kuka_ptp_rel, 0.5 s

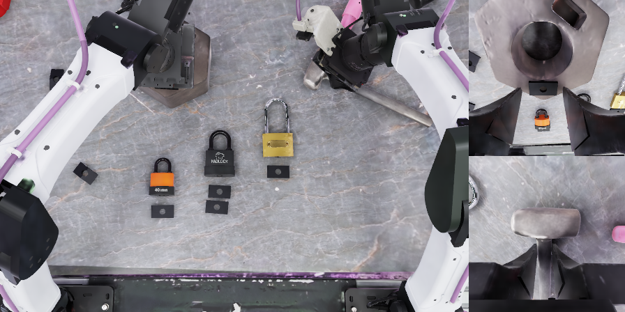R joints 8 126 93 -47 -22 -53, 426 -198 20, 11 41 -91, 90 -43 -9, 22. L joints -27 119 99 -53 -9 -24, 397 116 94, 32 0 -95, -3 -100 -1, 59. Camera 142 -6 851, 15 0 -99, 1 -100 0

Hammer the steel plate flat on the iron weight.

R: PTP_REL {A1 -0.08, A2 -0.77, A3 -1.10, A4 0.86, A5 -0.20, A6 -0.16}
R: GRIP(47.7)
L: PTP_REL {A1 0.00, A2 0.00, A3 0.00, A4 -0.16, A5 0.00, A6 0.00}
L: GRIP(59.8)
